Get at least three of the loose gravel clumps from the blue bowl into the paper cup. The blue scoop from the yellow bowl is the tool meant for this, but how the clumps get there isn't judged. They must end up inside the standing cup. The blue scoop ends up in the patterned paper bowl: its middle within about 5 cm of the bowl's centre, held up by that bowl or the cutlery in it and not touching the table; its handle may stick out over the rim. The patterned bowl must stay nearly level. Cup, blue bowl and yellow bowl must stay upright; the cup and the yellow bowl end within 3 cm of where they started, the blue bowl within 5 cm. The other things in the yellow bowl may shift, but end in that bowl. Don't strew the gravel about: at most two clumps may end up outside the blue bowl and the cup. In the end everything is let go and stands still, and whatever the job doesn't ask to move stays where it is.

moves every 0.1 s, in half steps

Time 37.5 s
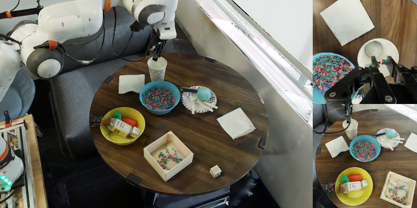C550 R505713498488599506549501587025e413641427

R502544496
R502538496
R500528494
R500524494
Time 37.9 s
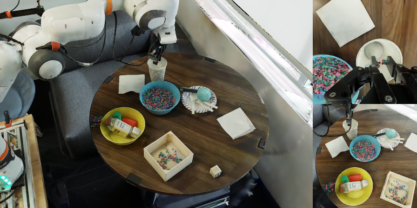C550 R506718498488599505550502587025e414642428

R500522494
R498522494
R498524494
R498522494
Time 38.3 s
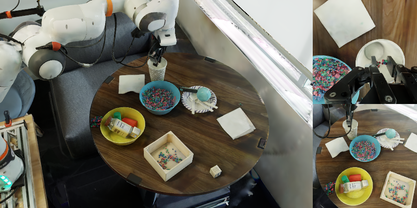C550 R506720498488599505550502587025e414642428

R498516494502500496514
R500512494502500496510
R498508494502498496510
R498504494
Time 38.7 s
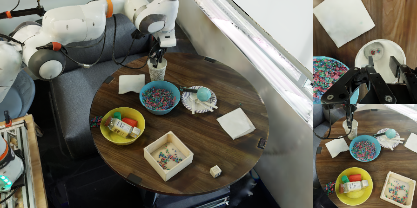C550 R506722498488599506550501587035e414642428

R496504494
R496504494
R494504492
R491502489
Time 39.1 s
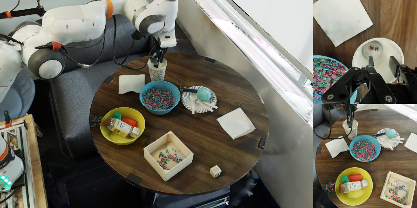C550 R507722498490599507550499586035e414642428

R489502489
R490502491
R492502496
R496502498
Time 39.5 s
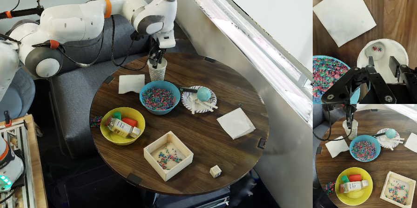C550 R506722497490599506549500587035e413640427

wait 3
R504500502
R504500502
R502500502
R502500504
R502500504
R502500504
R502500504
R502500504
R502500504
R502472504
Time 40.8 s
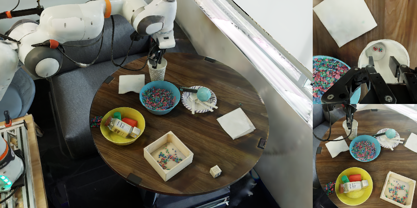C550 R505722497490599506549500587035e413640427

R502444504
R499412482502502504500
R492390461501502510500
R488416431503502514533
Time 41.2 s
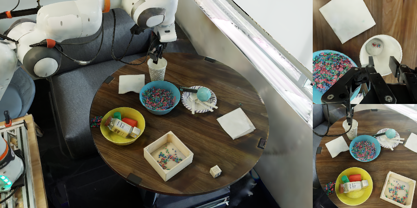C550 R506714495490599506549499587035e412639426

R487450413505500518533
R484486403507500520531
R480506425505500516522
R474516426505500518512
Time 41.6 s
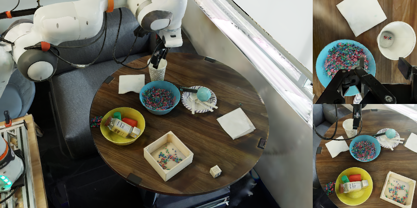C550 R508707483484598509550500587065e413635420

R468518424505498518500
R465516414507498520500
R468510430505500516500
R468526436505500514500
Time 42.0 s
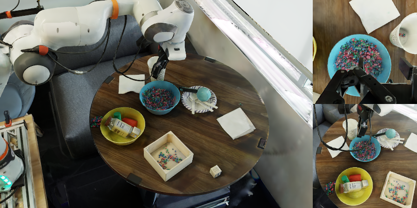C550 R507711471476596512550501587068e414634415

R467538448505500512500
R467548456503500512500
R472548462503500510500
R480534473504500506500
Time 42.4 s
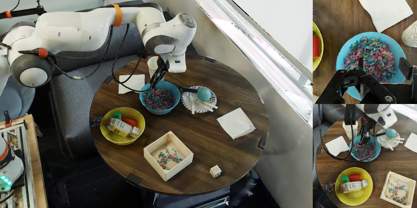C550 R505717464471595513549503587068e414633412

R483530483
R486526491
R486524495
R486522497
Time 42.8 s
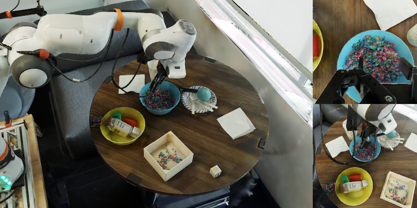C550 R504722462470595514549503587068e414633412

R488520497
R490520497
R490520497
R492520498
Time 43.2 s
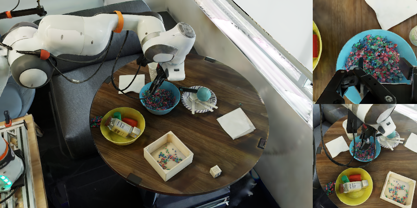C550 R504724462470595514549503587068e414633412

R492516498
R492510498
R494506500
R494504500
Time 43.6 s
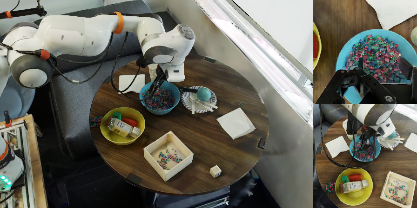C550 R504725462470595514549503587068e414633412

R494504500
R494504500
R494504498
R496502498
R496498498
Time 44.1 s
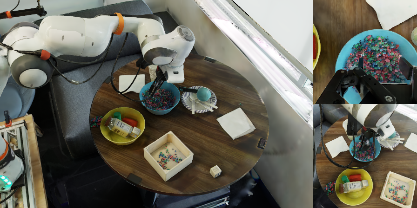C550 R503726462470594514549502587068e414633411

R496496498
R496496500
R498496500
hold
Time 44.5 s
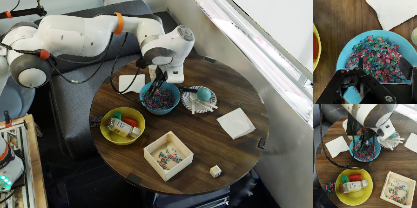C550 R503726462470594515549502587068e414632411

hold
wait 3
R500514500
R500526500
R500548498
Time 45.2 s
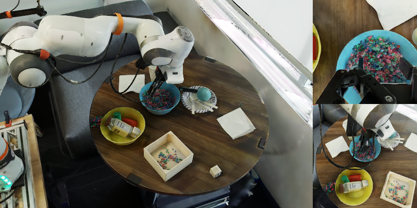C550 R503727462470594514549502587068e414632411

R502564498
R504566500
R506564500
R510556501
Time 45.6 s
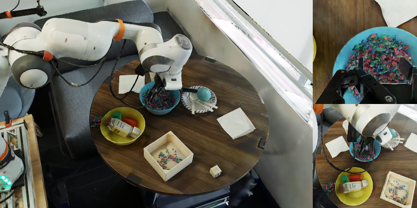C550 R502735461470594514549502587068e415634412

R512550501
R516542501
R516538501
R522534497498500498500
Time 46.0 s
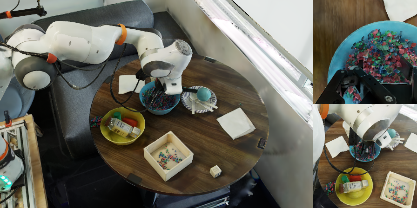C550 R502740461470594514549503587068e416635412

R526530496496500494500
R528526494495500490500
R531522492491498487500
R529520490487496485500
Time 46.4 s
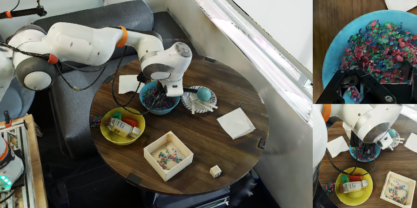C550 R506743460475596514551501586068e416636412

R527516488485496483500
R523516487483496481500
R519516487483498479500
R515512489485500483485
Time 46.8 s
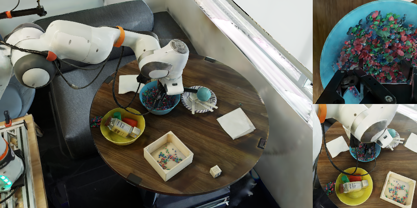C550 R508743459481598510549501587068e415635413

R512506493489502489485
R510504495490502493472
R506506496492502498482
R504506496492502498470
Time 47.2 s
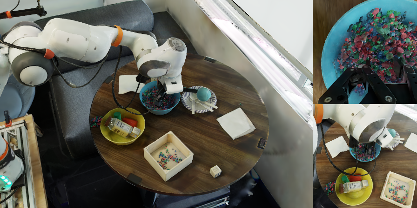C550 R509742458485599508549500587043e414633413

R504508498492502498478
R502508498492502498460
R502508498492502498461
R502508498492502498461
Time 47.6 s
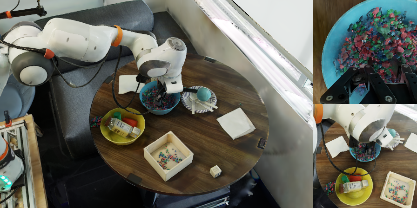C550 R510742458485599508549500587039e414633414

R502508500494502500490
R502506498
R502504498
R502502498
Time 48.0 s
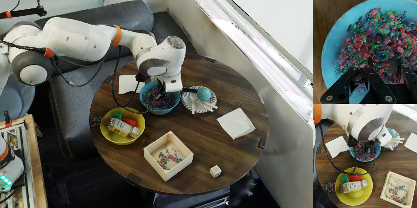C550 R510742458486599506549502587039e414633414

R502500498
R502496498
R502494498
R502484498
R502472498
R502452498
R502432498
R500436500
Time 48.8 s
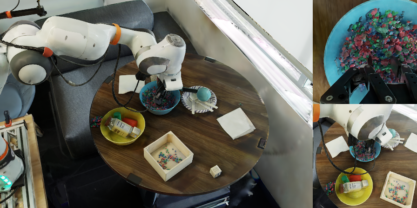C550 R510739458487599505550502587039e413632414

R500448500
R500464500
R500478500
R500482500
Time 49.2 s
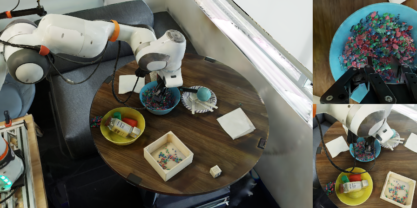C550 R510735457486599505550502587039e412631413

R502484502
R502488502
R502494502
hold
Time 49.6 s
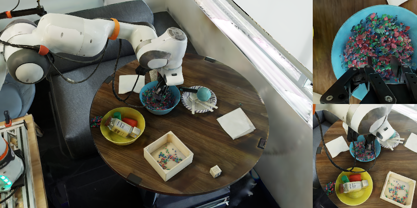C550 R510733458486599505549503587039e412631413

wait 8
R502478500
R502454500
R502414502
R500382502
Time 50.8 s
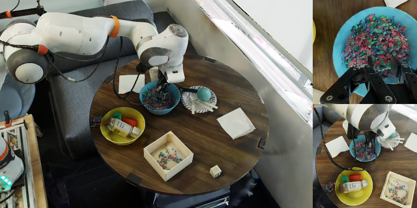C550 R510728458485599505549503587039e411631413

R495364516
R492360532
R489394557500502496490
R487430581
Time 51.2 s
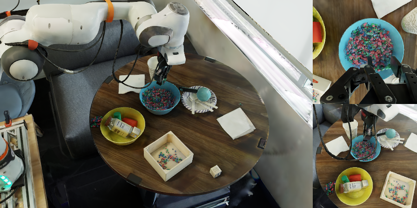C550 R510710463486599506549502587039e409628414

R487464583
R489490587
R495504588
R501512582498502498490
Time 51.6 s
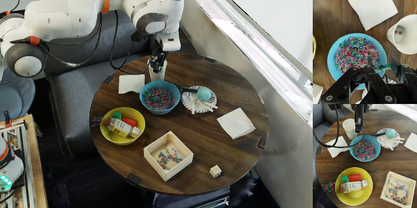C550 R507707476487599506549501587039e409630418

R503516582
R503514578
R504510570500502496490
R504506560
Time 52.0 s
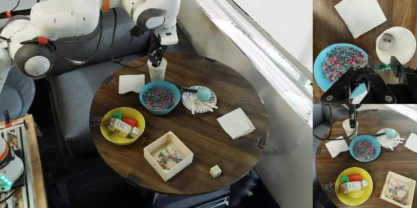C550 R505709487487599506549501587039e410634422

R506502542
R508500537
R508500531
R506500528
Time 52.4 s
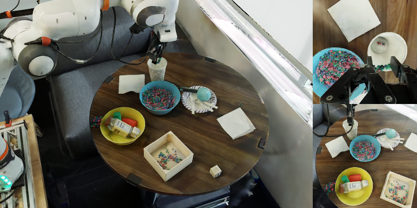C550 R505710491488599506550500587039e411636424

R504500528
R504500528
R502500528
R502502526
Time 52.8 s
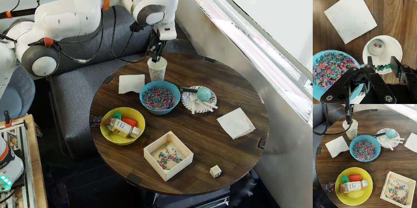C550 R505710495488599506550500587039e412638426

R503500520
R505500514
R505498510
R506498508
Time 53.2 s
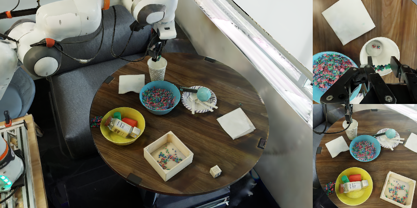C550 R505711496488599506550500587039e412639427

R504498506
R504498506
R502498506
R502498504
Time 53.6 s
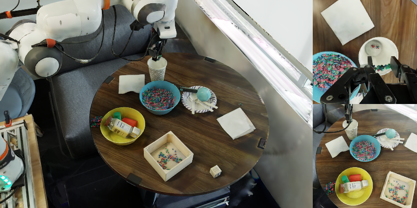C550 R506710497489599506550500587039e412640427

hold
hold
hold
hold
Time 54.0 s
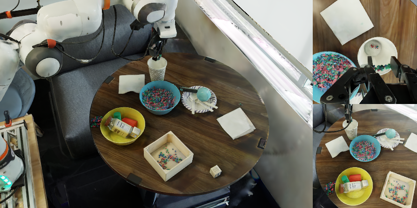C550 R506710497489599506550500587039e413641428

hold
R500512498
R500522498
R500534498
R500538498
R500538500
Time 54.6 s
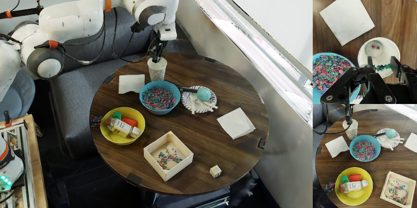C550 R506714497488599505550502586039e413642428

R500534500
R498524500
R498520498
R498520498
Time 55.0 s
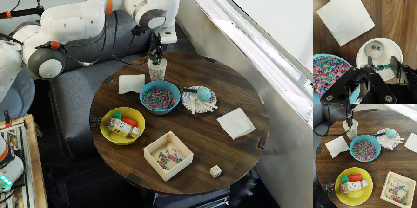C550 R506717497488599505550502586039e414643428

R498522498
R498524498
R498518498502498496514
R498514498502498496510
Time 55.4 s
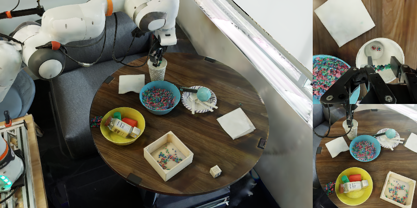C550 R506719497488599505550502586039e414643428

R496508498502498496510
R496506498502498498505
R494504496
R496504496
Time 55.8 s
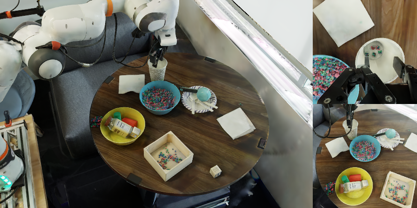C550 R507720498489599506551501586049e414643428

R494504496
R490502493
R488500491
R490498493
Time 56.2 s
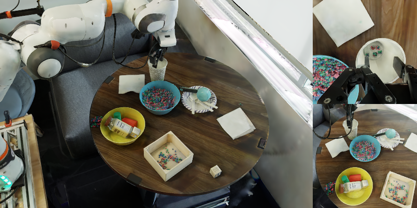C550 R506721497489599506550500586049e413641428

R494498496
hold
hold
hold
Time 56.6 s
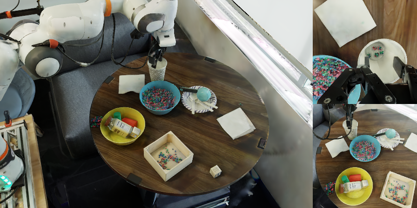C550 R505720497489599506550500587049e413640427

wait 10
R502486502
R502470502
R502442502
R498422500
R494418498498500502517
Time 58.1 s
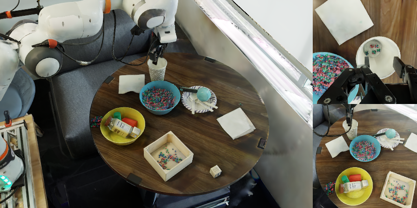C550 R507714497490599507549499587050e413640427

R492422498498500502517
R492446498498502502515
R492470496498502502506
R492486496
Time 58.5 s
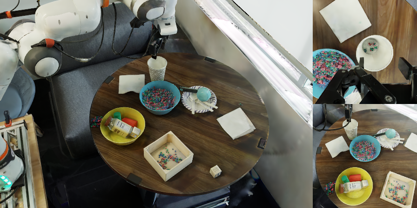C550 R507707498491599507549498587066e412640427

R490494495
R490494495
R490494495
R492494496
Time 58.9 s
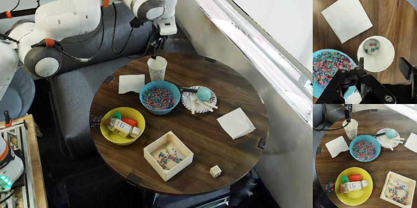C550 R506707497490599507549499587066e412640427

R496494498
R498496500
hold
hold
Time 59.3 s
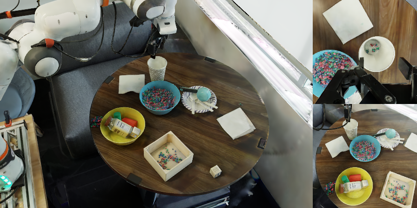C550 R506706497489599506550500587066e412640427

hold
hold
hold
hold
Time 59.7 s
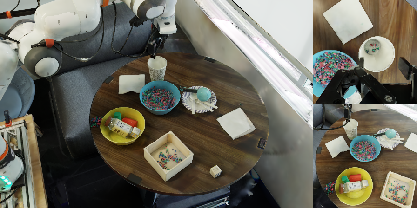C550 R506706497489599506550500587066e412640427

hold
hold
hold
hold
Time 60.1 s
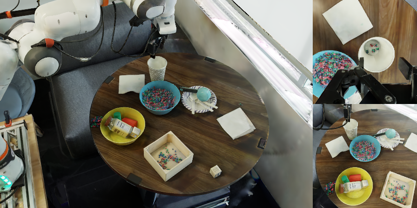C550 R506706497489599506550500587066e412640427

hold
hold
hold
hold
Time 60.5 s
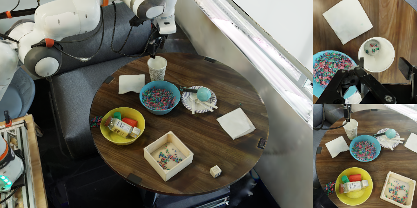C550 R506706497489599506550500587066e412640427

done
